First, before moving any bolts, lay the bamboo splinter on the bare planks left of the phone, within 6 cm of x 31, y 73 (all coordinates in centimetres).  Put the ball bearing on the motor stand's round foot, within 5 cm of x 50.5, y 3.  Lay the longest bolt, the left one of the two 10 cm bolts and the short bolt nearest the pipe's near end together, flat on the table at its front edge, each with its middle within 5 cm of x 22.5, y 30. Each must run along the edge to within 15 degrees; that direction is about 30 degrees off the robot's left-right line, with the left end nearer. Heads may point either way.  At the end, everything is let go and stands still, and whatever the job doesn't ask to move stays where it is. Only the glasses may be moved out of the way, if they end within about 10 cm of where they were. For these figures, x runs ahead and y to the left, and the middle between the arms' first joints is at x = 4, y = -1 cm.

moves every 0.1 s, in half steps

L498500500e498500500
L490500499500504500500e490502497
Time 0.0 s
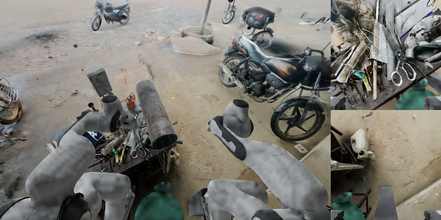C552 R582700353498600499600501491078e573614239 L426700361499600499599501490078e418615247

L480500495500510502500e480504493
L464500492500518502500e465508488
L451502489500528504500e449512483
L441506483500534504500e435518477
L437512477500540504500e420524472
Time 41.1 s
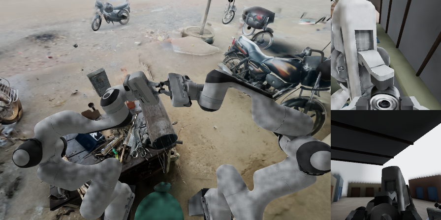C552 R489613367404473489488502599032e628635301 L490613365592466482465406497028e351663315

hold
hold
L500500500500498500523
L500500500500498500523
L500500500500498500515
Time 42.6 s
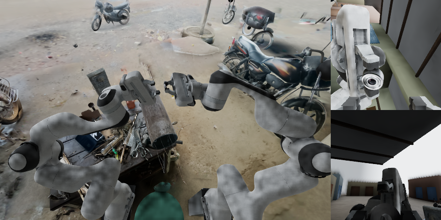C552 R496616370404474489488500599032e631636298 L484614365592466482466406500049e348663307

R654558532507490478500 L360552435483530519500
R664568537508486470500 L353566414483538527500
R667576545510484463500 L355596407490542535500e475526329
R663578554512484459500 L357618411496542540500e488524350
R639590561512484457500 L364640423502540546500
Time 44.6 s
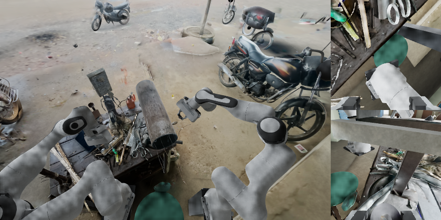C552 R520724400432560458446497584032e618651328 L396719336534578448589455490049e348664252

R412624511518490461500 L442690499517458589500
R418616510516492465500 L450680495520454583500
R434598509513498473500 L463658486526448567500
R449584513511502479500 L473638479533444552500
R463566514507504488500 L485610473536444534500
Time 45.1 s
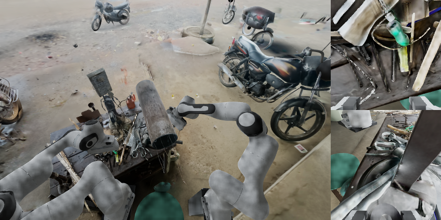C552 R501748394447573458439502579032e603655340 L390749338508595471598497518049e354656247

R475556513506506492500 L492590468537446524500
R481548515506508496500 L496566470531456514500
R481546515506508496500e503548518 L499548474525466511500
R485538517506508496500e507548516 L497528480514480507500
R487532517506508498500 L495516486506490508500
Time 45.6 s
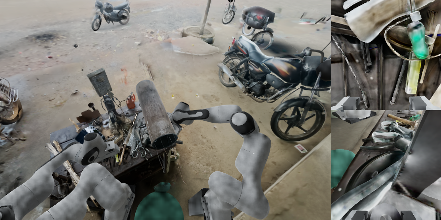C552 R494760390449574457438503579032e600663344 L391759334507599489591498541049e359658236

R493522522506508498500 L494510492502496508500
R499516528506508498500 L492510494500498508500
R506508532506508496500e510524503 L492510494500500508500
R508504536508508496500e514522501 L492510492498500508500
R510498538508508496500 L494510492
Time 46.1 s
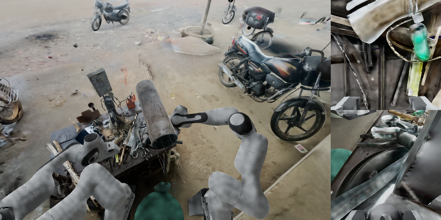C552 R491766387449574457438503578032e600668346 L390760334505599491591499542049e360658236

R510494542506508498500 L496508492
R512488543506510498500 L496506494
R512484545506510498500 L498504496
R514482545508508498500
R514482545508508498500
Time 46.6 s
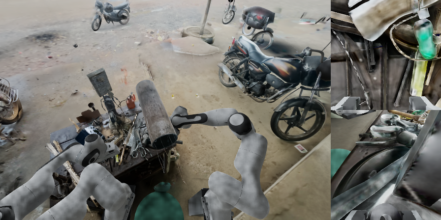C552 R491767386448574457438503579032e600670346 L390761333504599490591501542049e360657236

R514482545508508498500
R514482543506508498500
R514482537504508498500
R513486523
R511494509
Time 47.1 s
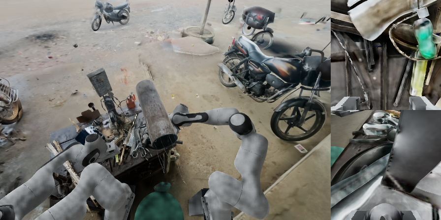C552 R492764393447576462442500581032e601670346 L390761333503599489591501542049e359657237

R506498498
R502500494
R498500492
R498500492
R498500496
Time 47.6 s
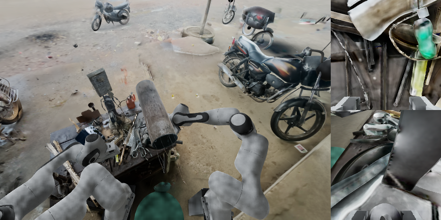C552 R493764392447576461442501581032e601670346 L390761333503599489591501542049e359657237

R500502496
hold
hold
R500500498502498500515 L498506500504500500495
R500500498502498500515 L496512500506500500495
R500500498500500500511 L498518500508500500491
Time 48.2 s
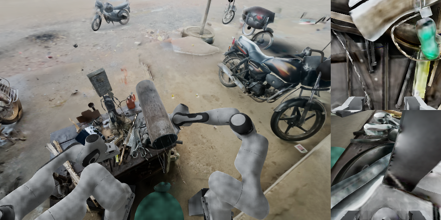C552 R493764392448576461441501581048e601670346 L389762333502599490591502541040e359658237

L502520502510500499491
R510486505e516506495 L502522504512500499491
R519470513e526502491 L504522506512500499491
R529452521 L506530506512500499491
R537440526 L508536506514500499492
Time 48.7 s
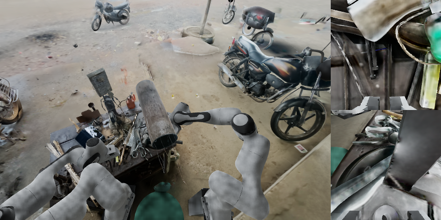C552 R494760393448576461441501581045e604669345 L388767333500600495591502541015e359659236

R544430532 L510536507512500497500
R548424534 L511532509510500497495e485514513
R537442526 L509520512508500498507e485508517
R535442526e515474483 L505516514506500498500
R533444524502498494500e509470485 L503512514
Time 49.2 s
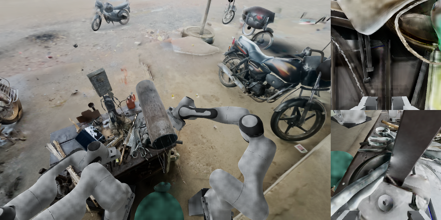C552 R501749398445574461442500581045e610668341 L389772332500600499591500541013e358661236

R533442522502498494500 L503512512
R527454519502498492500 L503510510
R527460517502498492500 L503508510
R523466515502498492500 L503508510e491496517
R521468513502500492500 L503506510e491494518
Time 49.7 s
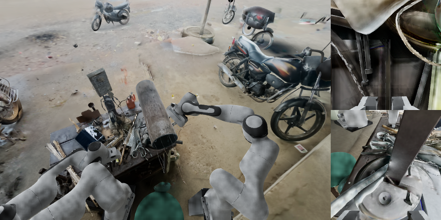C552 R505742401445574461441500581045e613666340 L389773333500600499591500541013e357662237

R521470511502500492500 L503506510
R518472509502500492500 L502508508
R516476507500498492500 L502508506
R514476507500498494500 L500508506
R514476507500500494500 L500510504
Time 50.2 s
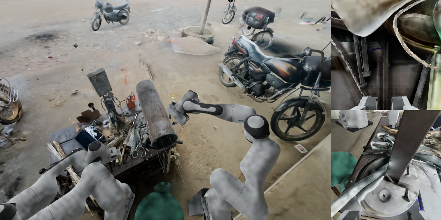C552 R507739403446575461441500581045e613665339 L390773333500600500591500541013e356662238

R514474507 L500510504e491486524
R512476505 L500510504e491484524
R510480503 L500510504
R508484502500498494500 L500510502
R506486500498498494500 L500510502
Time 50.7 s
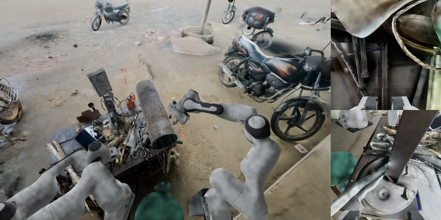C552 R508737404446575462441499581045e614664338 L390774334501600500591499541013e356661239

R506488500 L500508502
R504488502 L500508502
R502490502 L500508502
R500496502 L500508502
L500508502
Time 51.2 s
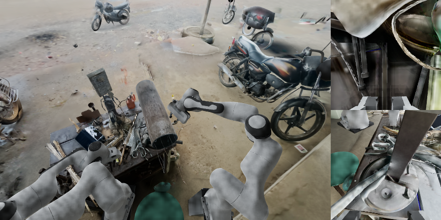C552 R509735404448576461441502581045e613661338 L390774334500600500591500541013e356661240

R496506500 L500508502
R496508500 L500508502
R498506500 L500508500
L498508500
L498508500
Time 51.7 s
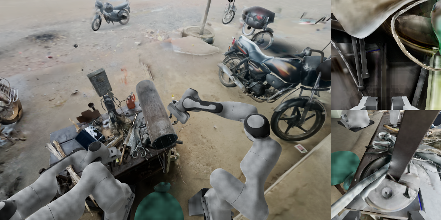C552 R509736404449576461441502581045e611660338 L390774334501600501591499541013e356660240

L498508500
L498508500
L498508500
L498500500
L498494500
L498486498
L496480498
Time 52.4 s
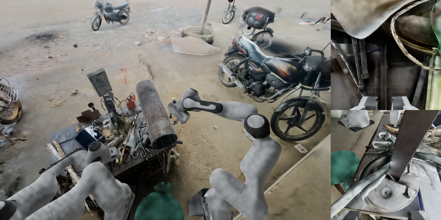C552 R509736404449576461441502581045e611660338 L390774334501600501591499541013e356660240

L496474496
L496470494e524456499
L496468492e528452495
L497468488
L499468486
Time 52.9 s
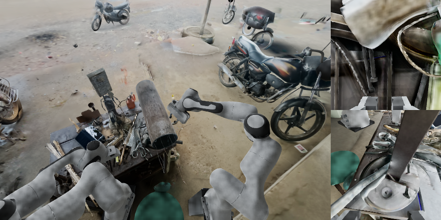C552 R509736404449576460441502581045e611660338 L387771335499600501591500543013e357656240

L503468484
L509468485498504496500
L513466487498504496500
L517468489498504496500
L518470491498506496500
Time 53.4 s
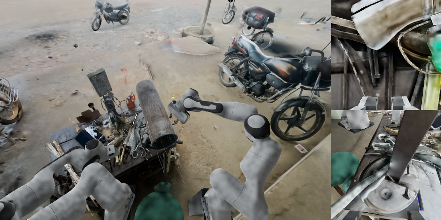C552 R509735404448575460441502581045e612661338 L387767335499600502590500543013e360653239

L515478489498506496500e522468499
L511484489496506496500e520472499
L509488487496504496500
L509488487498504496500
L509488489498504496500
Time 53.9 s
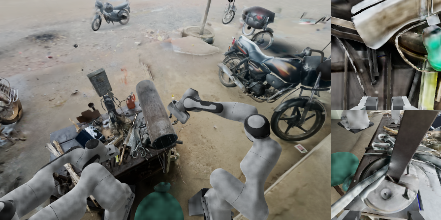C552 R509735404448575460441501581045e612661338 L388766335499600501590500543013e361651239

L510488491498504496500
L508490492
L504494492
L502498494
hold
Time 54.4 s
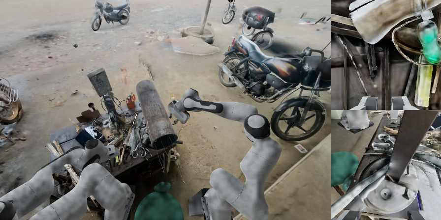C552 R509735404448575460441501581045e612661338 L389764333501600500591500541013e363649239

hold
hold
L500500504
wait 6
L506502508
L513506511
L515512513
L517516513
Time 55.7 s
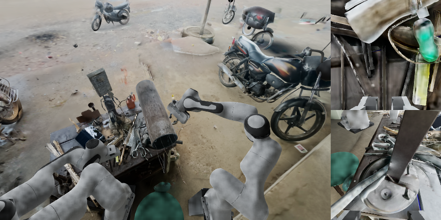C552 R508735404448575460441501581045e612661338 L390764334501600500592499540013e362649240

L513524511
L505530510
L497534510
L495534510504496502500e471524522
L495528512504496502500e475522519
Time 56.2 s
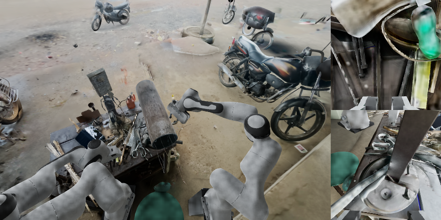C552 R508735404448575460441501581045e612661338 L392768333502600498592499539013e359650244

L493526512504496502500
L491524511504496504500
L486522509506494504500
L486518505506494504500
L488516505506494502500
